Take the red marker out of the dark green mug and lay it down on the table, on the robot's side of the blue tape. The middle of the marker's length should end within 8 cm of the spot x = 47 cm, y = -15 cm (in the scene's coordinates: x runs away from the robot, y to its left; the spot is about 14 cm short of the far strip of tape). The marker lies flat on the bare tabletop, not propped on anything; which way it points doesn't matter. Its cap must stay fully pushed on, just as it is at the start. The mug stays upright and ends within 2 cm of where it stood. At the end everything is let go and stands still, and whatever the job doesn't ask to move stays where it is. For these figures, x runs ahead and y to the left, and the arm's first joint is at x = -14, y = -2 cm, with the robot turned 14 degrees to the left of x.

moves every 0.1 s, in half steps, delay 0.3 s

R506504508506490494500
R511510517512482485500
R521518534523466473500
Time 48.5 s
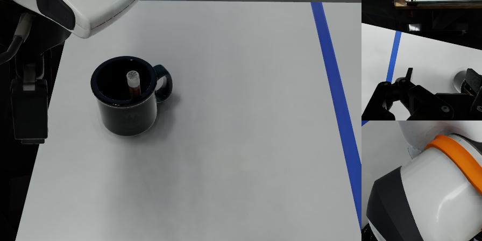C554 R458596321478598498481497598088e362488341

R525522548532454462500
R526522557537446455500
R526520560540444452500
R525518563539442450500
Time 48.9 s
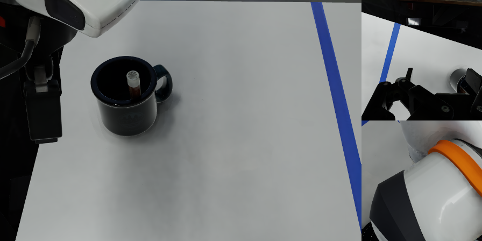C554 R461598323484599502471494596088e361488340

R526518564540442449500
R528518566540442449500
R529518568540442449500
R530518566539442450500
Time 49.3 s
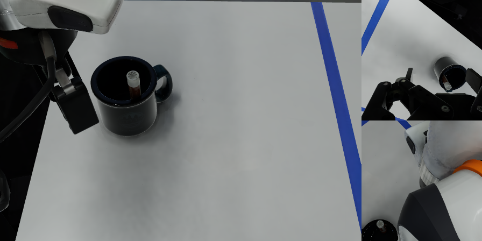C554 R466603331504598521441486579088e355490333

R532518565539442450500
R529514558535448455500
R529512550533454459500
R524506539524464467500
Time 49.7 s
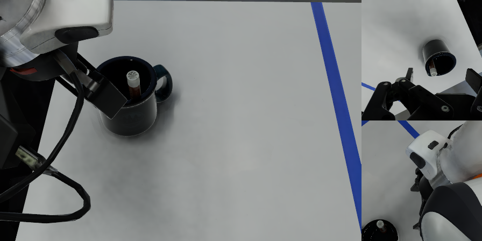C554 R469606339515590540420488559088e354493325

R522500529518474473500
R518492517511484481500
R517488508507492486500
R516486502505496489500
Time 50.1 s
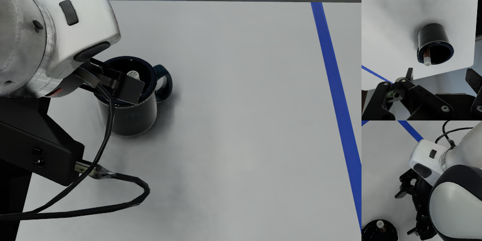C554 R472610346519580556408495538088e358495315

R514488500504498492500
R514488500503500493500
R514490500503500493500
R512490499
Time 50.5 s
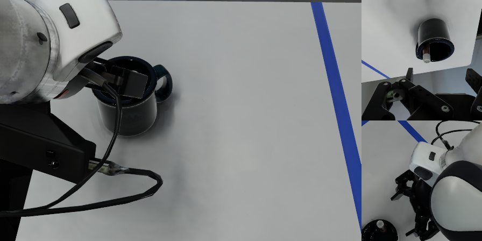C554 R472610347519578559406498533088e359496312

R507494500
R503496501
hold
hold
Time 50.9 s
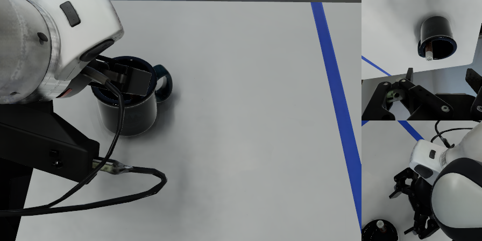C554 R474609347521577560406500533088e358497311

hold
hold
hold
R504524509506500501500
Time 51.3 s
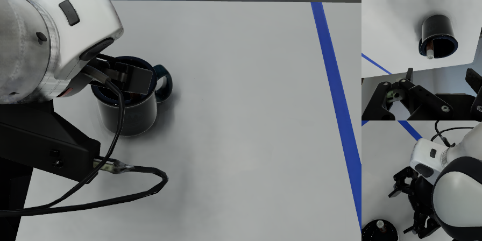C554 R474608347522576561406500533088e359497310

R508544519510500501500
R515570533514500500500
R518588541516500502500
R517588544508498502483
R518580541504498502483
R520560533498498501486
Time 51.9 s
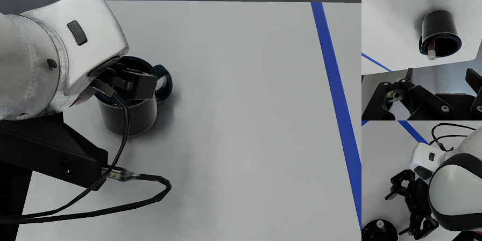C554 R476613351523572566406499534088e364498306

R521546527
R520530518
R518520512
R514510507
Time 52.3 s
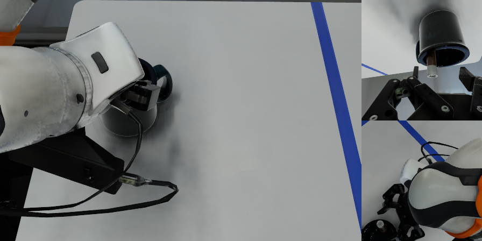C554 R477625358522569569406496534071e378501300

R514504503
R513500501502500496460
R512498499502500496460
R512496499502500496460e504500499
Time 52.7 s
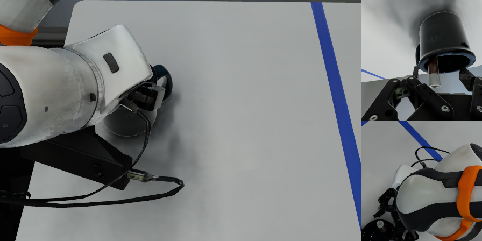C554 R478630361521571568406496533071e384502299

R511494498501502497460e504498502
R511494498501500497460
R508496497499500498462
R504498499499500498472
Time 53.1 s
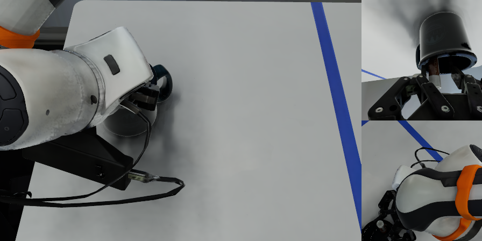C554 R479630361522570568406497533039e385503299

R503500501500500500481
R500500500500500500482
R500500500500500500482
R495486503500500500482
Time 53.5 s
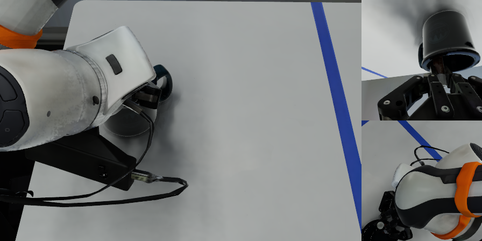C554 R480630361522570568406497534018e384502299

R492474506
R485442510
R477418513
R469390511
R466376506498500508490
R482392491480500516490
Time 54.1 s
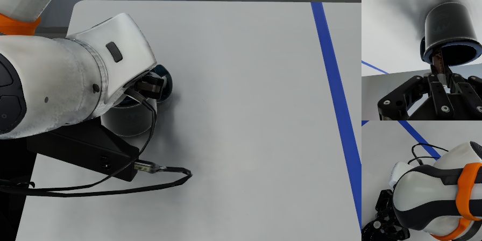C554 R481624362524569568406500533018e381501301

R499412477463502520490
R531458457452502525490
R556498440447502529490
R545526448459502525490
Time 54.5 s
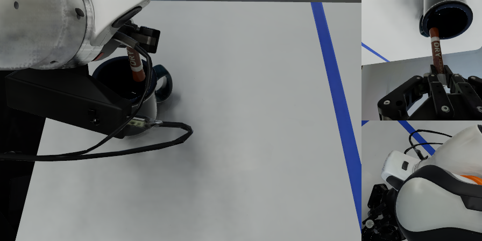C554 R481605363524571566406501533018e368496308

R525538459470502523490
R503536476481502518490
R491526487488502515490
R487516492492502513490
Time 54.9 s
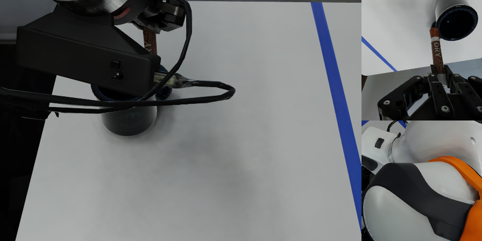C554 R489600358520584551406502534018e369491319

R487508495495502511490
R489506495497500509490
R492504496497500507490
R496504493
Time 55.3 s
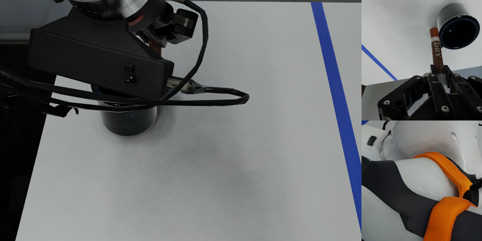C554 R489603356517587547406500534018e373490323

R497502495
hold
hold
hold
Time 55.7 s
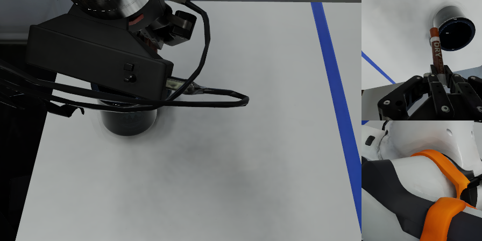C554 R488603356514588546406497534018e374490324

hold
R515498490489500502490
R529498478480500506490
R559504458460500512490
R582512440443500519490
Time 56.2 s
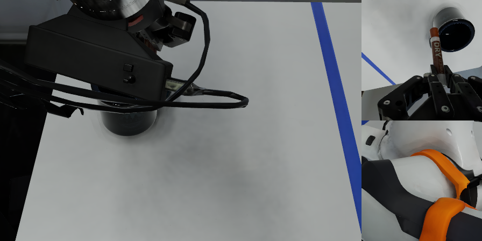C554 R488603355514588545406497534018e375489325

R601530427432500524490
R612548422427502528490
R616568422422502528490
R616582422421500529490
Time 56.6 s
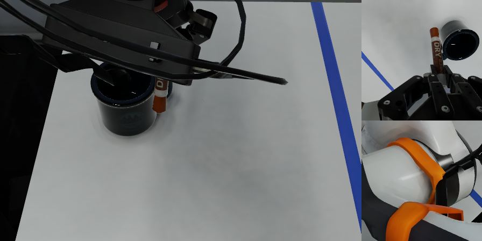C554 R496602348508596526406499534018e384489334

R614592426420500528490
R612598430420498528490
R608606435421498526490
R602610441421498526490e662668630
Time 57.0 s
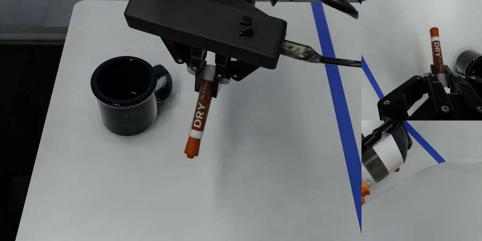C554 R509612337494599490407498536018e406494354

R594614446420498525490e648690612
R587618454422498524490
R575616461436498519490
R566614470450498515490
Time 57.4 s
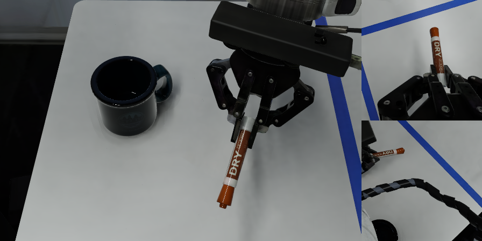C554 R520628328480586453407498536018e428513373

R554598480468498507490
R544580490484498501490
R535550498494498499490
R527528504
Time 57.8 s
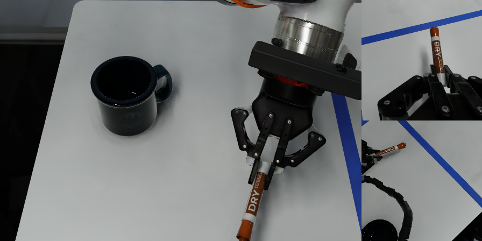C554 R525644324473569433407498536018e441535382

R523512509
R518510512
R513510513
R512510514
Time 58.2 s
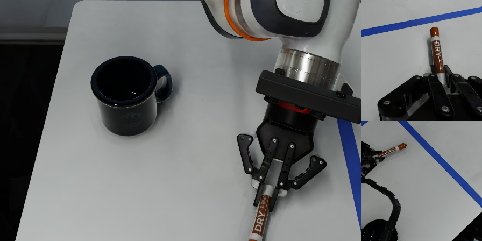C554 R528654321472564428406499535018e445547383

R512510514
R512510514
R512510514
R512510514
R509510513
R508510512
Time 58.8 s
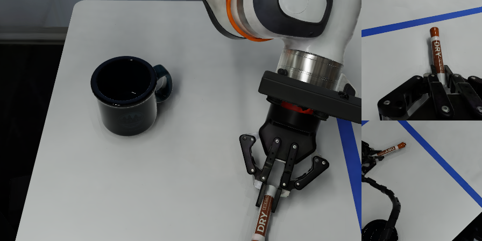C554 R529654321472564428406499535018e446547383

R504510509
R504510509
R503510508
R503510508
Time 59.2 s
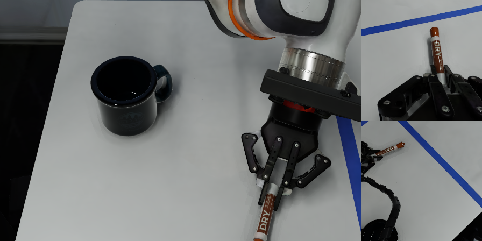C554 R529654322473564428406500535018e446547383

R502510506
R502510506
R501510504
R501508504502500499540
R501508504502500499540
R501508504502500499540
R501508502502500499540
R503494505502500499540
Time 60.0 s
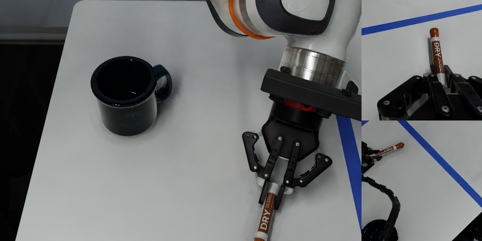C554 R530654322473565429406500535024e446548382

R507480510500498500540
R510442518500498500533
R514406524500498500524
R511374527498500501515
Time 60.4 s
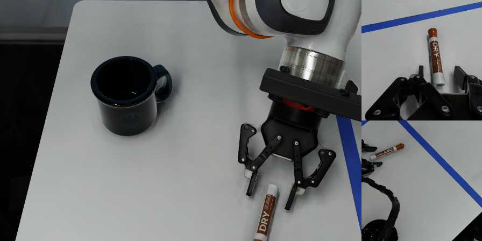C554 R530655323473565430407500536060e446547383

R503348527497500502506
R497356521
R492372513497498507500
R487408502497498507500
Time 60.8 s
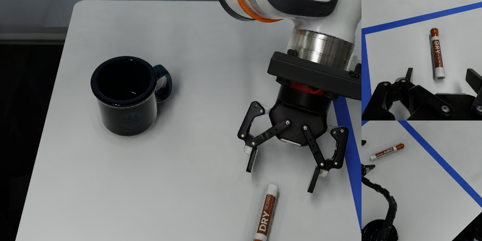C554 R533646328474567430407502536088e445544383

R484438491496498508500
R483456485494496506500
R483464485493496507500
R483464485493496507500
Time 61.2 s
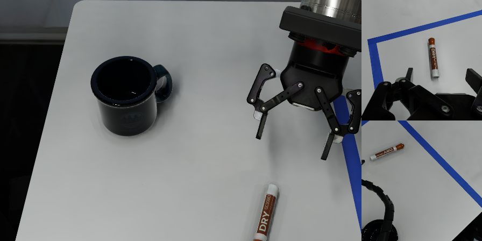C554 R535634332474568432407502537088e443539383

R483466485493496507500
R485470488494498506500
R487476495
R490484499
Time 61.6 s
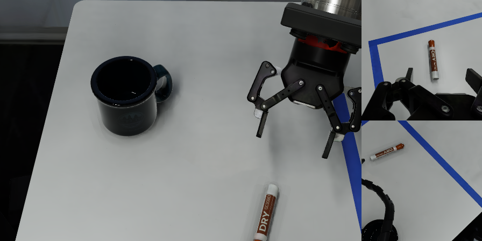C554 R534633331474567430407501536088e442538383

R494492502
hold
hold
hold
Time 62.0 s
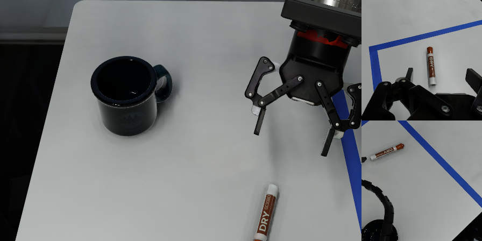C554 R533630330473565429406500535088e441537384

R502504499
R503502501
R504502499
R504502499
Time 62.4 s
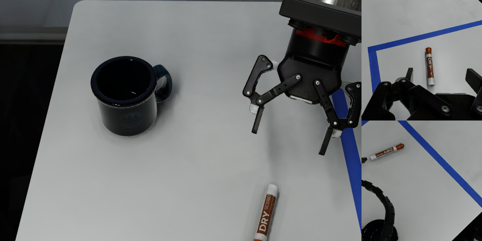C554 R532629330473565429407500536088e441536384

R504502499
R504502499
R504502499
R504502499
R504502499
R504502499
R504502499
R504502499
R504502499
R504502499
R504502499
R503502501
R503502501
R503504501
R503504501
R503504501
R501504502
hold
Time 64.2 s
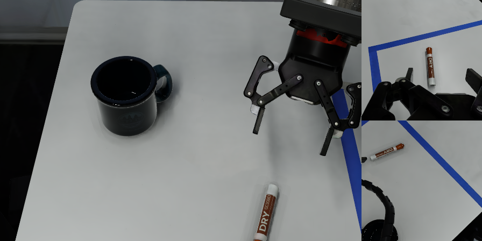C554 R532629330473565429407500536088e441536384

done
